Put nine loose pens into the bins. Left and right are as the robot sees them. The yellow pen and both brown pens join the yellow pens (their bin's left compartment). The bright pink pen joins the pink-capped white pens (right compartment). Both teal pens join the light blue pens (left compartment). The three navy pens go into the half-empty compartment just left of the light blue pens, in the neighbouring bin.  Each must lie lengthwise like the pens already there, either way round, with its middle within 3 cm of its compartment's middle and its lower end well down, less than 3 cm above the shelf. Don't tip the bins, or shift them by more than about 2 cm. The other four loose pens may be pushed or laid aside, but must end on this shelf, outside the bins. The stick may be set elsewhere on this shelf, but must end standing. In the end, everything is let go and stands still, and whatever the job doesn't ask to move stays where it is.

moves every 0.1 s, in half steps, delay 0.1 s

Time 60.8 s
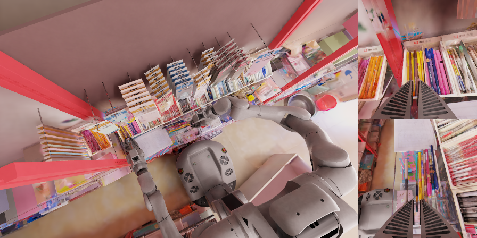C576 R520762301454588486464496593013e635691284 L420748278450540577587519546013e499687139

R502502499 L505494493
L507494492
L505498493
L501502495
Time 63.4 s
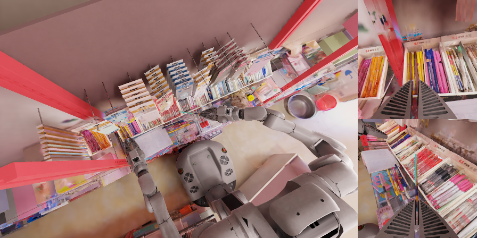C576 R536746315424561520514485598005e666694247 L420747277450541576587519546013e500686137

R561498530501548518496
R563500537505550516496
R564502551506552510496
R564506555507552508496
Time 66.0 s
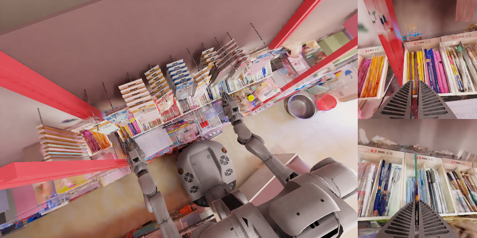C576 R575754355484540590595482525005e635703207 L420747277450541576587519546013e500686137

R500504504
R501502502498500501514
R501502502498500501507
R503502501498500501506
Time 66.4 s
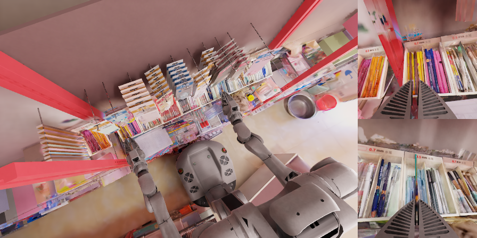C576 R575755355484540590595482525012e634703208 L420747277450541576587519546013e500686137

hold
hold
hold
hold
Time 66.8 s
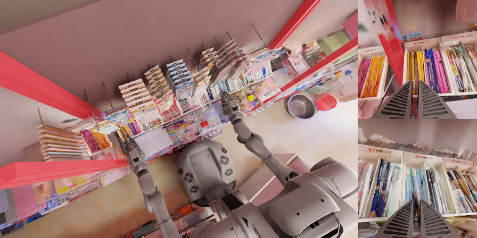C576 R575755355484540590595483525012e634703208 L420747277450541576587519546013e500686137

hold
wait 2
R497502499489494493500
R497502499479488487500
R496492505477484483500
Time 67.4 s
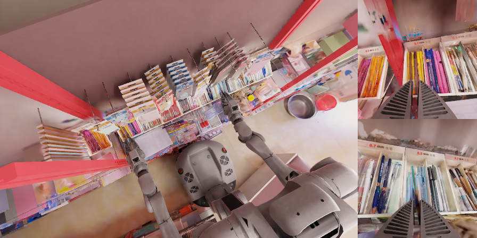C576 R575756354482549586593481530012e634704211 L420747277450541576587519546013e500686137

R494492506477484483500
R495490507487490489500
R496488509
R498494504
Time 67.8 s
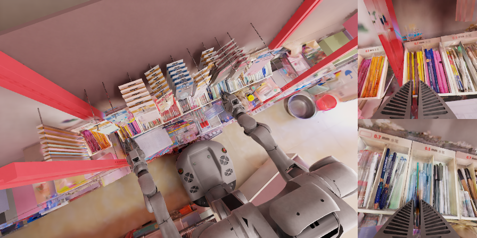C576 R575756355480559578589477539012e634706218 L420747277450541576587519546013e500686137

R498498504
R497498502
hold
hold
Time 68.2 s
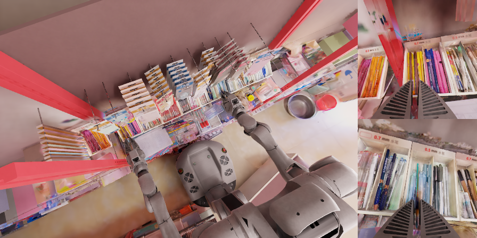C576 R574755355480559579589477539012e634706219 L420747277450541576587519546013e500686137

hold
R500500500500500500488
R500500500500500500488
R500500500500500500495
R500500500500500500495
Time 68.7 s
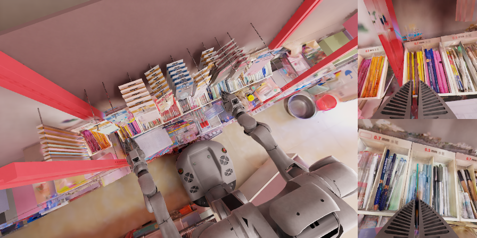C576 R574755355480559579589477539005e634706218 L420747277450541576587519546013e500686137

R500500500500500500495
R499488505510506506495
R496478509518510511495
R497482506522510510495
R496486509524508509495
R496494505518504508495
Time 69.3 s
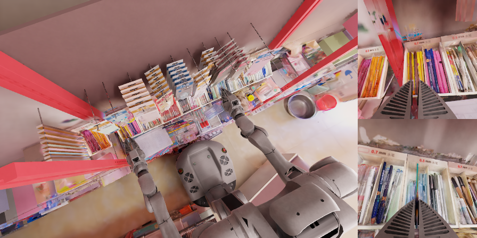C576 R573750359481544588593479530005e634705214 L420747277450541576587519546013e500686137

R497500502510502506495
R497502502509500504495
R495502503509500504495
R497502502508500502495
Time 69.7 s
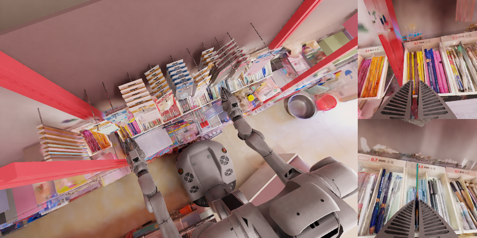C576 R572749360480536591594481528005e634704212 L420747277450541576587519546013e500686137

R498502501505500501495
hold
hold
hold
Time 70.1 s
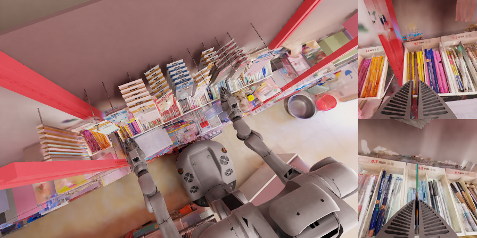C576 R571749361480534592594481527005e634704211 L420747277450541576587519546013e500686137

hold
R501510497
R501518497
R499524498
R499522498501502497495
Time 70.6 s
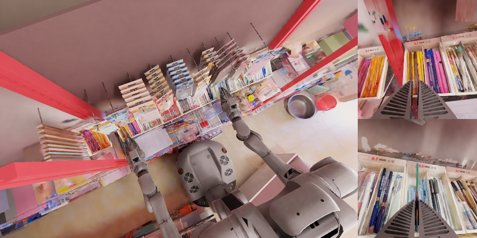C576 R571752360480534592594481528005e634704211 L420747277450541576587519546013e500686137

R498510501
R498502504
R498500504500500500514
R498500501500500500506
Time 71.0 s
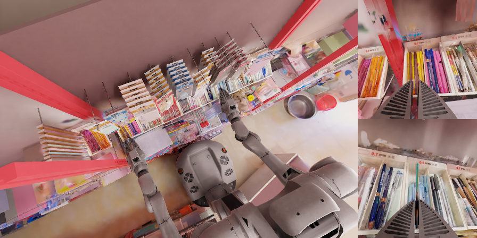C576 R571753360481534592594480527006e634705211 L420747277450541576587519546013e500686137

R498500501498500501505
hold
hold
hold
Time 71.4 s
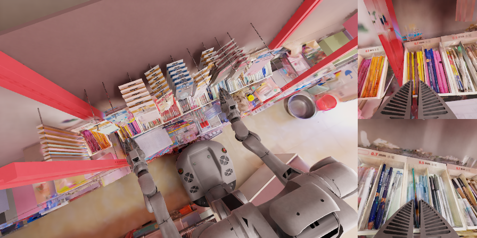C576 R571753360481534592594479527011e634705211 L420747277450541576587519546013e500686137

hold
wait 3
R500484488
R501468474
R491458448499488498489
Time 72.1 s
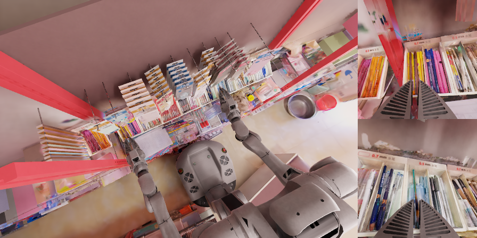C576 R571750359481534592594481527011e636703210 L420747277450541576587519546013e500686137

R479458427496476498489
R464476417493460495500
R455494418489450493500
R450500418489446493500
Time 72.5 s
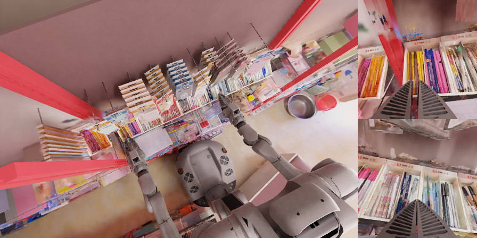C576 R562745344458540582584482552000e648699208 L420747277450541576587519546013e500686137

R449498419489444493500
R448500422491444492500
R447500424491446492500
R448502431490446487500
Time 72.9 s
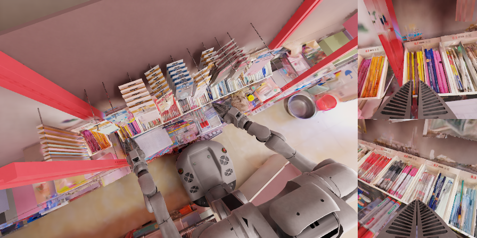C576 R550745326432548555556486581000e663695218 L420747277450541576587519546013e500686137

R448500442493446483500
R453504458494448478500
R451510463495450475500
R456514479497452471500
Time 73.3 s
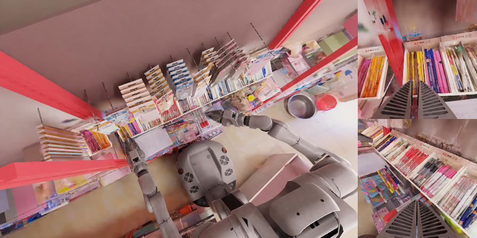C576 R541748314424560526524489596000e667694236 L420747277450541576587519546013e500686137

R458514494500454468500
R460512511503458466500
R459508526508460465500
R460502530508464470500
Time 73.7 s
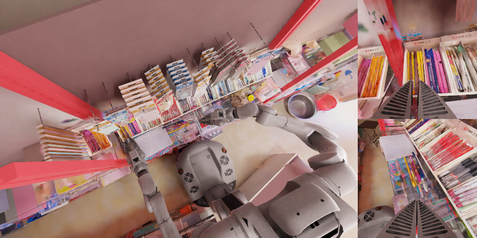C576 R533756303440579495484494599000e655692268 L420747277450541576587519546013e500686137

R457496534508468474500
R464496530505476481500
R468492525505482485500
R481494520505490493500
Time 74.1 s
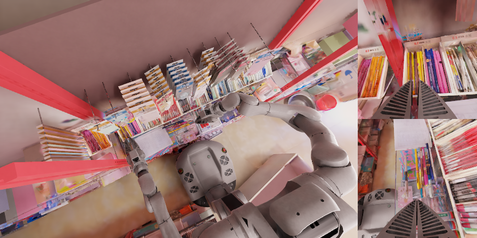C576 R527758304455588485465498594000e641688285 L420747277450541576587519546013e500686137

R488492519
R495500512
R499502505
R499502505
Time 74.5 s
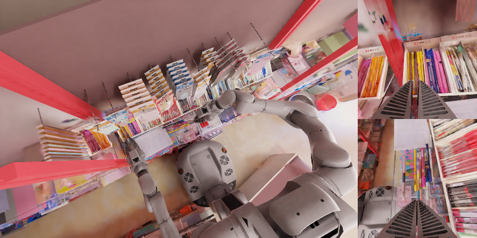C576 R526757306456588485463498593000e638686288 L420747277450541576587519546013e500686137

R500502507
R500502504
R500502504
hold
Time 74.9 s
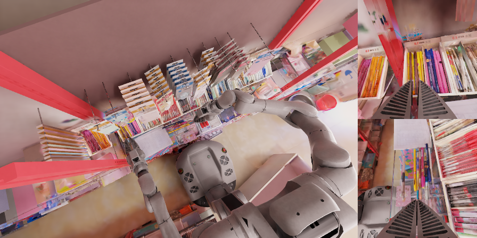C576 R526757307456589486463497593000e637687288 L420747277450541576587519546013e500686137

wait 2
R479506491
R458512483
R452514481501502502500
R459514485
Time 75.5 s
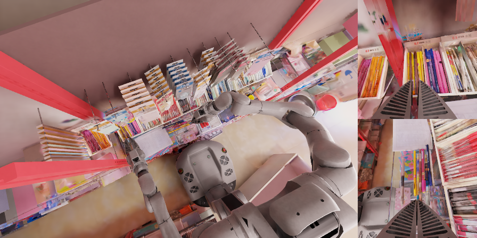C576 R520759305455588487464496593000e634688288 L420747277450541576587519546013e500686137

R479516487
R495514491
R502512496
R505512497
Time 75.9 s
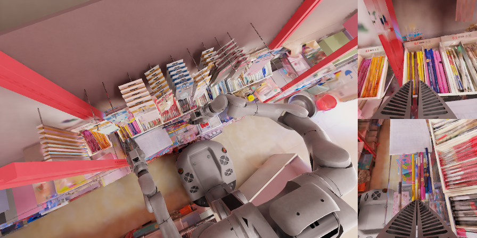C576 R517761304455588487464495593000e631689287 L420747277450541576587519546013e500686137

R511508498
R516506500
R524506502
R528506505
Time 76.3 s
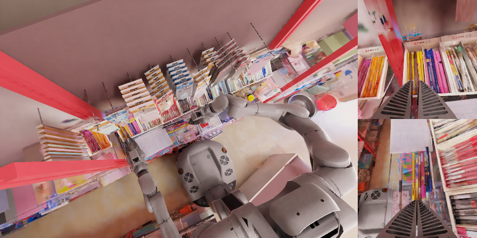C576 R519761304455588487464494593000e633689286 L420747277450541576587519546013e500686137

R528506505
R527506503
R520498498
R511490496
